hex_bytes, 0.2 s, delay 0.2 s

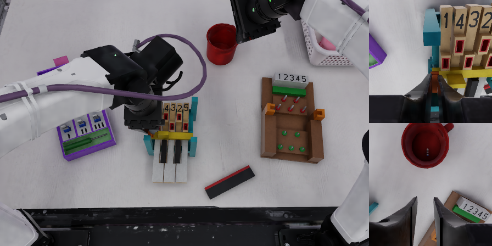R 141 527 450, -21 83 52, 93 1 36, 22. L -72 604 252, 5 97 24, 100 -4 -2, 7. Camera 699, 1 92 40, 100 -1 0

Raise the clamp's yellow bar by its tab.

800800800800800800BFD8107A180A61580A796FFF
